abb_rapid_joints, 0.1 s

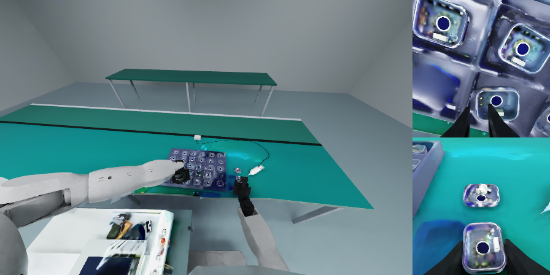R joints 18 -4 11 99 -7 -13 -18, 516 -168 14, 92 -9 -39, -10 -100 0, 39. L joints 65 53 -102 -102 137 14 -59, 506 211 48, 18 3 -98, 20 -98 0, 17. Torso joints -239. Base. Camera 158 59 777, 72 0 -70, 0 -100 0
T_ROB_R: MoveAbsJ [18.2,-4.0,11.3,99.5,-7.2,-12.8,-17.6], vmax, fine, tool0;
T_ROB_R: g_MoveTo 38.8;
T_ROB_L: MoveAbsJ [65.2,52.8,-101.8,-102.5,136.9,13.8,-58.9], vmax, fine, tool0;
T_ROB_L: g_MoveTo 17.3;
Set_torso [-238.9];
Set_base [0.0,0.0,0.0];

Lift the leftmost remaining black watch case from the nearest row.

T_ROB_R: g_MoveTo 32.3;
T_ROB_L: MoveAbsJ [62.9,52.8,-99.8,-102.0,136.0,14.2,-59.2], vmax, fine, tool0;
T_ROB_L: g_MoveTo 17.9;
